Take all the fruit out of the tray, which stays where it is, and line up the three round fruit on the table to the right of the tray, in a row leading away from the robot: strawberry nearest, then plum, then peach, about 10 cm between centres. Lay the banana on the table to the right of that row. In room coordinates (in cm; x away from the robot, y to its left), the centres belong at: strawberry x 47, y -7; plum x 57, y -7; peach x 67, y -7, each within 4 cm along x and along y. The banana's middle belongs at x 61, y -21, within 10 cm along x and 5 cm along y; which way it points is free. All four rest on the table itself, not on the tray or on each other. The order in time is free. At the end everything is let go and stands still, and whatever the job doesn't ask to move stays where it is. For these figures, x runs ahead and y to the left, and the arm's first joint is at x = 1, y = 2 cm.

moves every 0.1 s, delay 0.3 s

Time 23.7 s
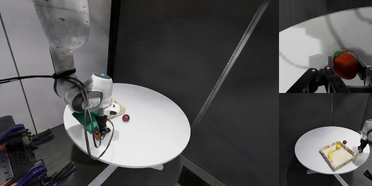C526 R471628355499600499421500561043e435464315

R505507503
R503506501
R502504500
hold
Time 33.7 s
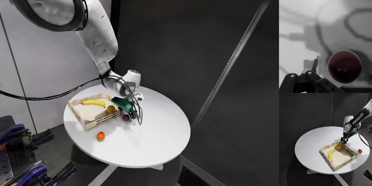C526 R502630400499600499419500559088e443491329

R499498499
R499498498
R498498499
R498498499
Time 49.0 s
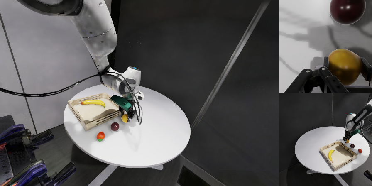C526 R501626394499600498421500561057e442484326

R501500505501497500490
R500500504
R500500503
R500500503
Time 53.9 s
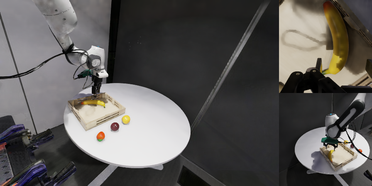C526 R439612434499600500496500600078e408476344

hold
hold
hold
hold
R500511500
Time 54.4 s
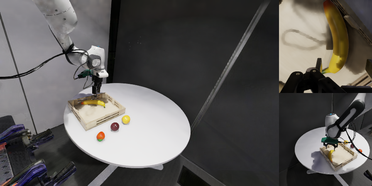C526 R440612434500600500495500600078e408476344

R500523502500502500500
R500539503
R500551504
R501548505
R501539506
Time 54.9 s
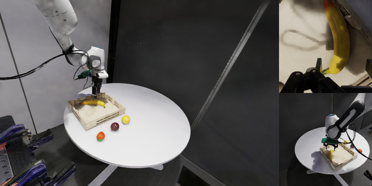C526 R440616433500600500496500600078e408479345

R501524507
R501511507
R501503507
R500500506
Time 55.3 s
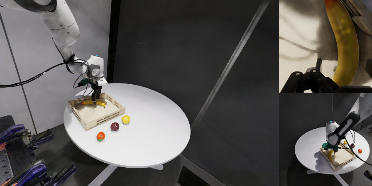C526 R440627433500600499497501600078e409485349

R500500504
R500501503
R499502502500500501460
R499502501500500501460
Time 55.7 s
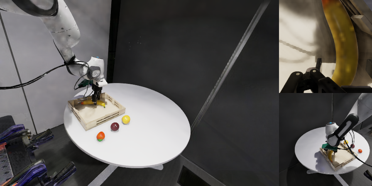C526 R440629434500600500497500600078e409487349

R499502500500500501460
R499501500500500501460
R499500500500500501460
R499499500500500501460
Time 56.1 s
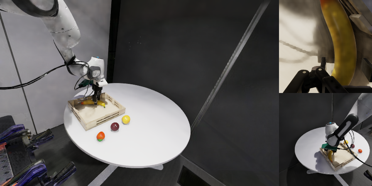C526 R440629435500600500497500600060e409488350

R499499500500500501463
R499499499500500501467
R499499499500500501467
R499499499500500501467
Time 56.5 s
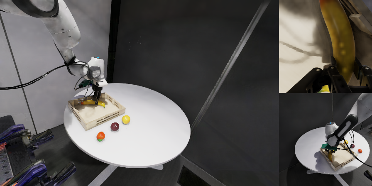C526 R440629435500600500497500600033e409488350

hold
hold
hold
hold
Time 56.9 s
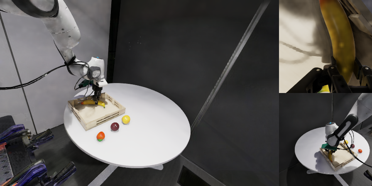C526 R440629435500600500497500600033e409488350

R499490499
R499480499
R501459497
R502440495
R517433480499497501490
R531435464499495501490
R548452447499494500490
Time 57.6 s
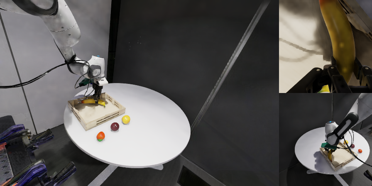C526 R441625436500600501498499600032e410485348

R558470435498493500490
R562485430498491500490
R562493430499490500490
R561495434500489500490
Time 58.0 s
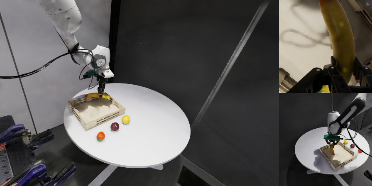C526 R454608428500600501493499600032e413474340

R560495438501488499490
R560494442502488499490
R560494443502487499490
R561494444502487498490
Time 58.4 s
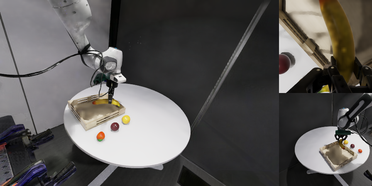C526 R472607410498600499485501599032e421470333

R562495444502488498490
R562497445501488498490
R563499446501488498490
R562509450501489498490
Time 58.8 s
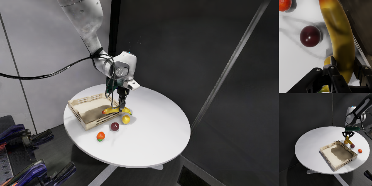C526 R492607393497600499474500597032e430469326

R563521453501490498490
R551542465500492498490
R540560476500493498490
R525562492500495498490
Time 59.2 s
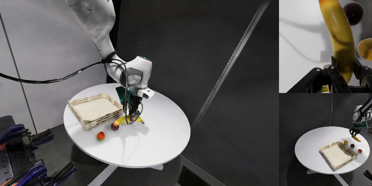C526 R513608372498600500464499593032e439471318

R516557503500496497490
R511541508500497497490
R510526509501497496490
R511512507501498496490
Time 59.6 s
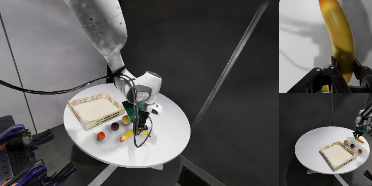C526 R521624364496600500460499592032e447480316

R511504505500498496490
R510501503500498496490
R508501502500498497490
R507502501500498497490
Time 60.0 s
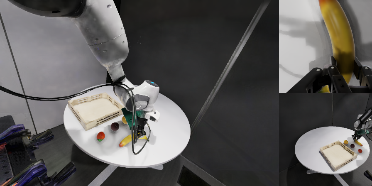C526 R521630366496600500460498592032e449486318

R507502501500498497490
R506502501500498497490
R505502500
R503501500
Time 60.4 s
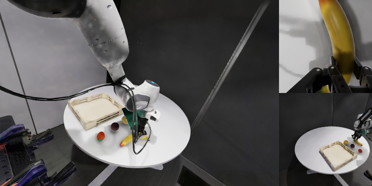C526 R522630366497600501459498591032e450486318

hold
hold
hold
hold
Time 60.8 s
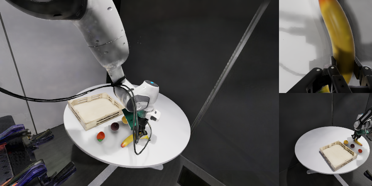C526 R523630367499600500458499591032e450487318

R500500499499501500522
R500500499499501500522
R500500499499501500522
R500500499499501500515
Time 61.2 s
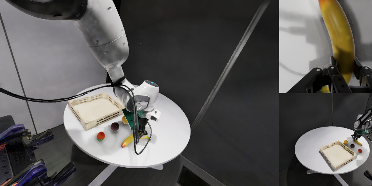C526 R523630367499600500457499591032e450487318

R499500499499501500506
hold
hold
hold
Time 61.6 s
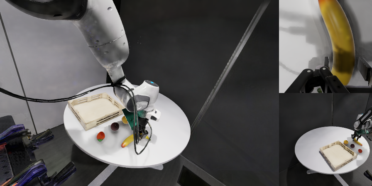C526 R523630367499600500457499590054e450487318

hold
hold
hold
hold
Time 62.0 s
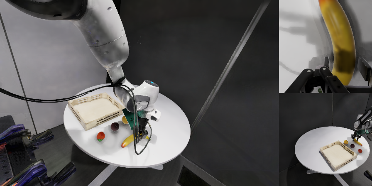C526 R523630366500600500458500591054e450487318

R499491499
R500482499
R499461499500500501533
R497441499500500501533
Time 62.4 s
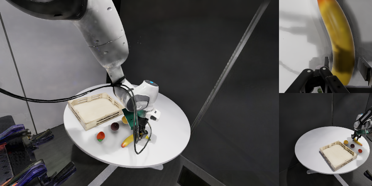C526 R523630367500600500458500591054e449486318

R486423499500500501530
R474412498500500501521
R458412498499500502512
R446414498
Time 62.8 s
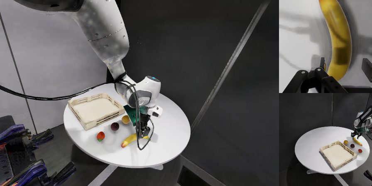C526 R525622368500600500458500591071e447482318

R440423497
R439431495
R448447492
R458461490
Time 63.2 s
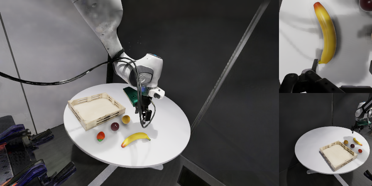C526 R519599371500600500459500591088e438467314

R471477489
R480489489
R486495491
R489498493
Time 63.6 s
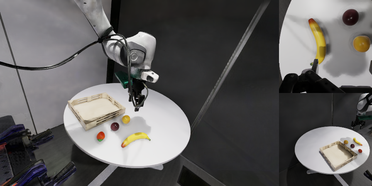C526 R507582372500600500459500591088e428455310

R490497494
R491496494
R492496495
R494496497
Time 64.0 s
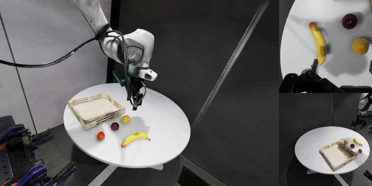C526 R505582371500600500459500591088e426453308

R496497499
R498498500
hold
hold
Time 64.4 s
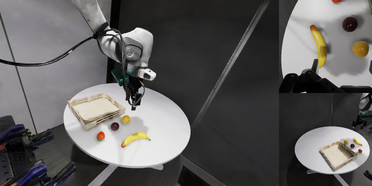C526 R504581370499600499459500591088e425452308

R502502500
R502502500
R501502500
R501502501
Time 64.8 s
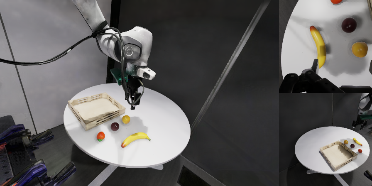C526 R503580370499600500459500591088e424452307

R501502501
R501501501
R501501501
R501501501
R501501501
R501501501
R501501501
R502501501
R502500501
R502500501
R502500501
R502500501
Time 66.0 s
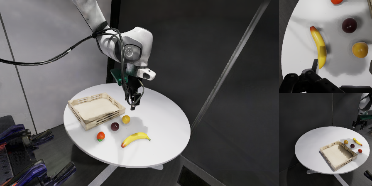C526 R503581370499600499459500591088e425452307

R502500501
hold
hold
hold
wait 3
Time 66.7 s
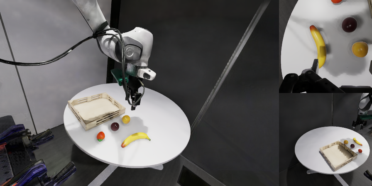C526 R503581370499600500458500591088e425452307

hold
hold
hold
hold
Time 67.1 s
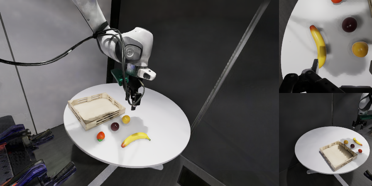C526 R503581370499600500458500591088e425452307

done
